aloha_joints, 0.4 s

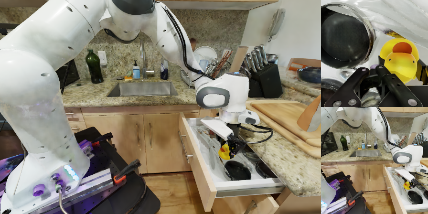R joints 7 52 -39 -108 45 147 -33, 526 -354 -98, 1 -14 -99, 44 89 -12, 46. Camera 26 -439 346, 62 63 -46, 71 -70 0
[0.117, 0.903, -0.677, -1.878, 0.785, 2.574, -0.583, 0.52]

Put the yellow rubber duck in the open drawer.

[0.122, 0.896, -0.679, -1.881, 0.785, 2.572, -0.584, 0.07]
